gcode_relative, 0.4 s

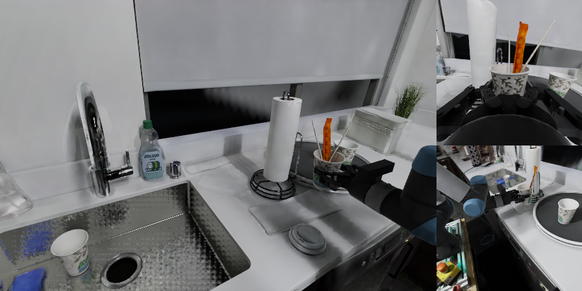R 548 19 127, 100 -4 -6, -4 -100 9, 74. Camera 141 580 459, 84 -36 -41, -38 -92 4

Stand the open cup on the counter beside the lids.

G91 G1 X1.0 Y-0.8 Z0.4 A-0.1 B0.0 C-0.2 S74.0
